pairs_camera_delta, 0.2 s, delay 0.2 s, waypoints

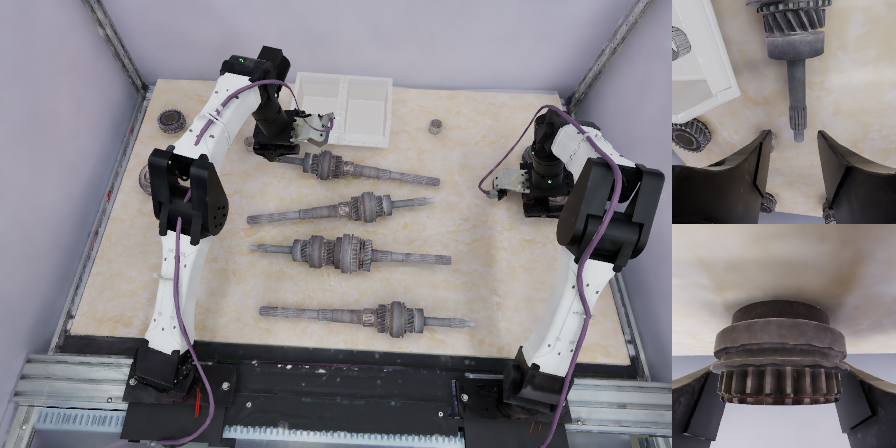R 519 -53 948, 36 48 80, 13 -88 47, 90. L -137 -173 944, 24 36 90, -15 93 -33, 48. Camera 840, 0 -46 -89

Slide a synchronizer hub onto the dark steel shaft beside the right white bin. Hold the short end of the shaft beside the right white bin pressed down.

R: position x=-6 y=-4 z=-2 rotation rx=+0.7 ry=+0.1 rz=-0.2 grip=+1 | L: position x=+1 y=+3 z=+5 rotation rx=-0.1 ry=+0.1 rz=+0.6 grip=+1
